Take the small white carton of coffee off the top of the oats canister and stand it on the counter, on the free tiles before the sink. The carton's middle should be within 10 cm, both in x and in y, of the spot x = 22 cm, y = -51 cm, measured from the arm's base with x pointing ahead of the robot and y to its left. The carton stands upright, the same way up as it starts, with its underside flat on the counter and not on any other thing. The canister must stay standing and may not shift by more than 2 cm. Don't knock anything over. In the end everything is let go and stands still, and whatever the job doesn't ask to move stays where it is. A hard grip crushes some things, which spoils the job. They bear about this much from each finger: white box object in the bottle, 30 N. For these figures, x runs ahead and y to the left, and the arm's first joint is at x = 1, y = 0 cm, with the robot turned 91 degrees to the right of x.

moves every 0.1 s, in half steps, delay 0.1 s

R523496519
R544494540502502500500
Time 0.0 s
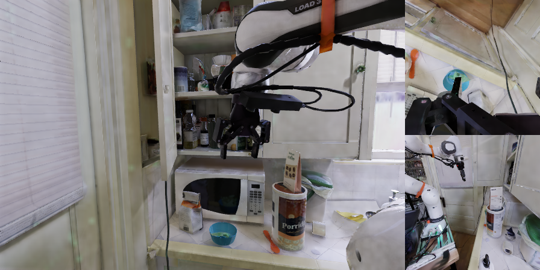C506 R521528382490598514405494470088e601481279

R544494538
R556492549502502498500
R563492555504504496500
R571490564504504496500
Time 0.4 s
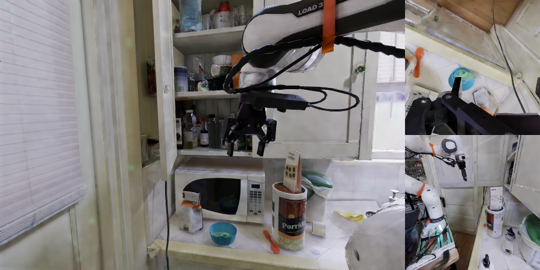C506 R528527387490598514404494472088e601481279

R577488568504504496500
R578486570506504496500
R576484572506504496500
R576482572506506496500
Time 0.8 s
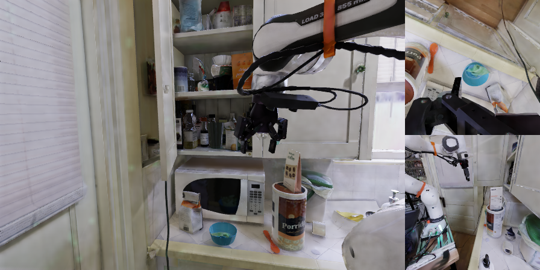C506 R540527396491598516403495475088e600480280

R576482572506506496500
R576482572506506496500
R578482572506506496500
R580484572506506496500
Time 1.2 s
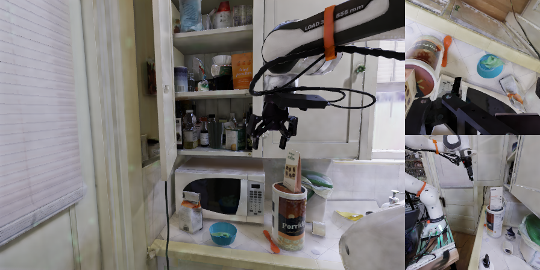C506 R550526405492598519402496479088e598478281

R580484572506506496500
R580486572504506494500
R580486572504506494500
R580486572504506494500
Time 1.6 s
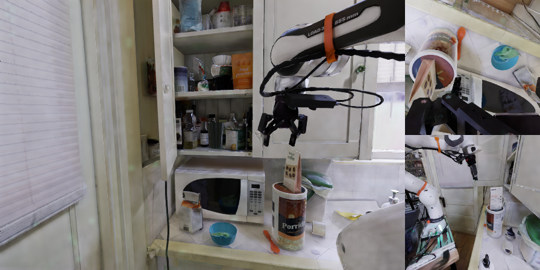C506 R562525414493597521402497483088e597476285

R580488576504506494500
R582488576504506494500
R580490576504504496500
R580494578504504496500
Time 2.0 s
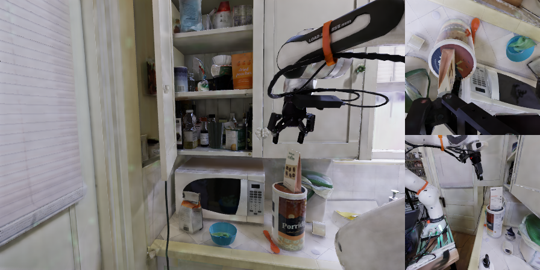C506 R573525423495597523401498487088e595473290

R576496576504502494500
R568496570502502494500
R557496561502502494500
R545498554
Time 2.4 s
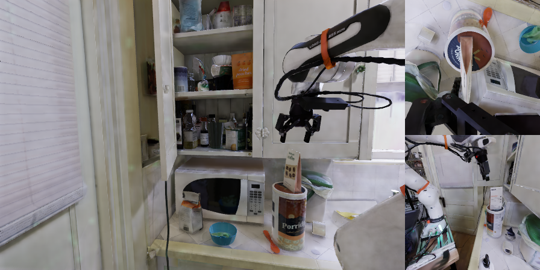C506 R582526432495597525401498489088e594470296

R536500548
R530502542
R526502537
R522500533
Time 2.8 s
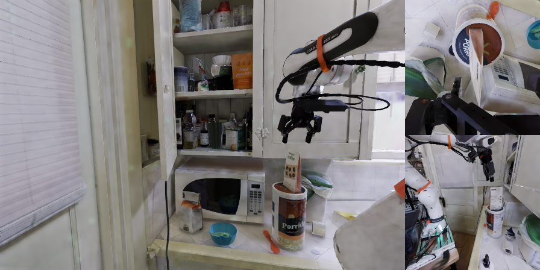C506 R585527437496597525401498489088e593469301

R520498529
R519496529
R519496527
R517496525
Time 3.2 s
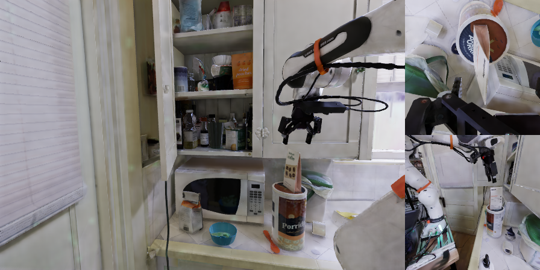C506 R587528440497597525401499490088e592468303

R513494521
R511492517
R507490514
R507490512
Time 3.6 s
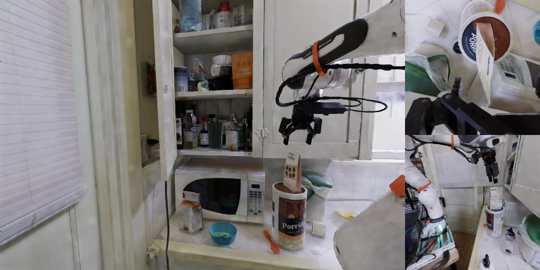C506 R588529441497597524401500490088e592467304

R507490510
R507492510
R506492508
R504496506
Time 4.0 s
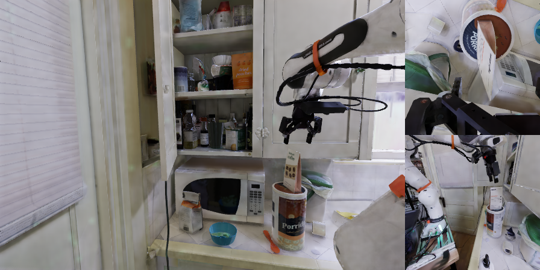C506 R589528442497597525401500489088e592467305

R502498504
hold
hold
hold
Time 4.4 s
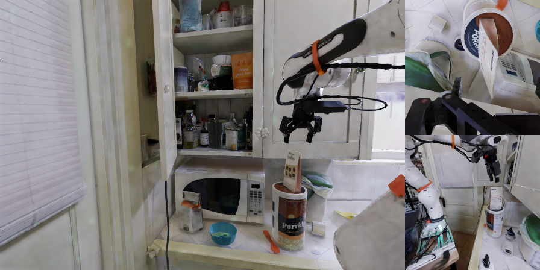C506 R589528443497597525401500489088e591467306

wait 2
R496520506
R493538512
R493560518500502500460
R491574520498502500460
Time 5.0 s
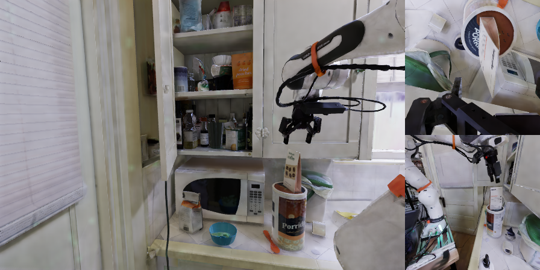C506 R589530444498597526401501489086e591467307

R491574516498502500461
R491566514500502502471
R494552508500502502480
R494542502500502502490
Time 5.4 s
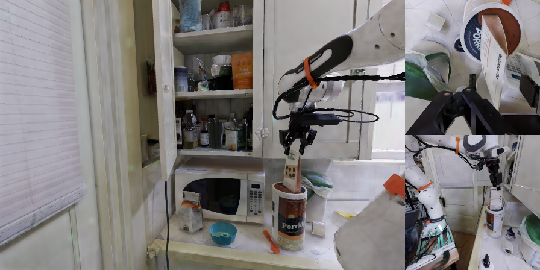C506 R588540448499597525401502489047e590466311

R494526498500502504463
R492516494502502504463
R492508494502502504466
R492506492502502504475
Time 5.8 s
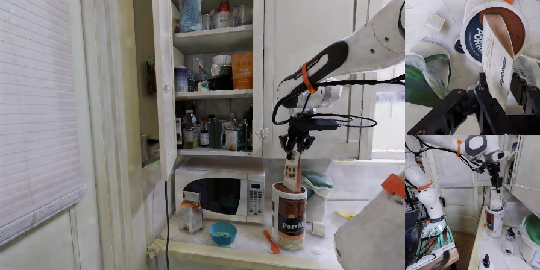C506 R589542449499597525401502489024e590466313

R493506490500502504486
R493508490500502504495
R493506490
R493506490
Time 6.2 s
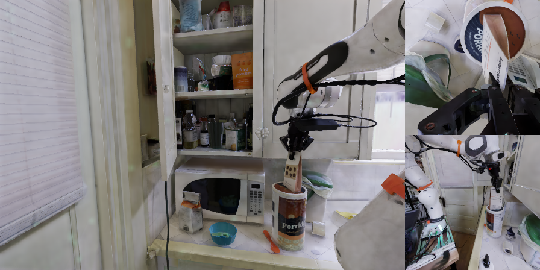C506 R588543449499597525401502489010e590466313

R495504490
R496502492
R498502494
hold
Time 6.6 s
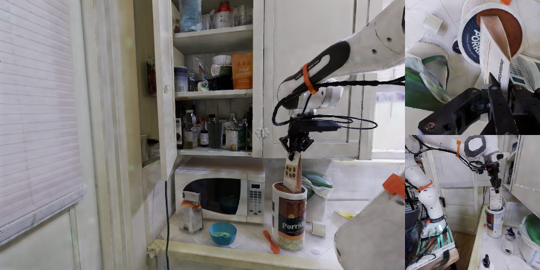C506 R588543448498597525401500490010e590466312

hold
R502484500
R506468498
R521450489500512500500
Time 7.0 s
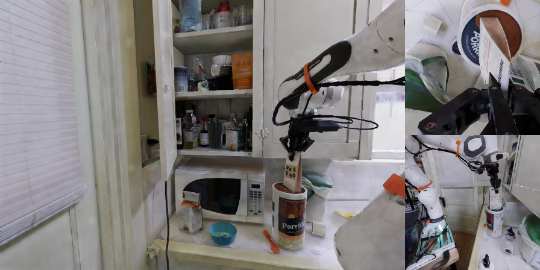C506 R588543447497597526401500490010e590466310

R535436480500526500500
R547436474498536498500
R553444475498538496500
R547456478496534492500
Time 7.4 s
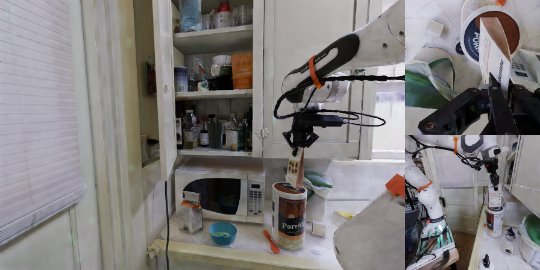C506 R591537444497596526400496505010e591467307

R543466482497528490500
R539472486497522490500
R537476490497518490500
R537476490497514490500
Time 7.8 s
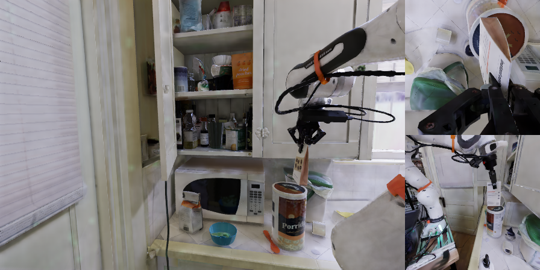C506 R595534442500596526402496517010e590467304

R537476490497514490500
R535476490497512490500
R535474490497512490500
R528476491497510490500
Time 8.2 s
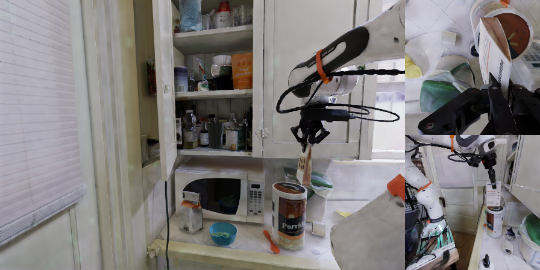C506 R597533440502597526403496522010e590467303

R524478495497506490500
R522480497497504490500
R520482499497504490500
R520482499497502490500
